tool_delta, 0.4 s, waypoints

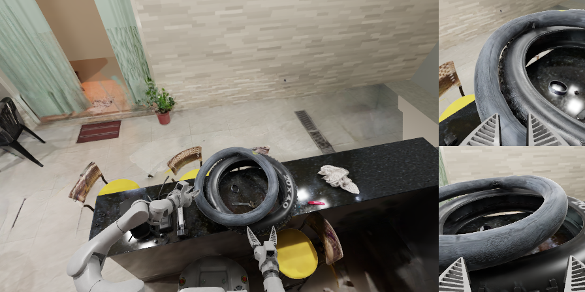R 200 1113 421, -1 35 94, 100 0 1, 119. L -144 1062 621, 38 63 68, 87 1 -50, 31. Camera 1269, -1 75 67, 100 1 0

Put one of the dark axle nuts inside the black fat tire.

L420380419513497488501
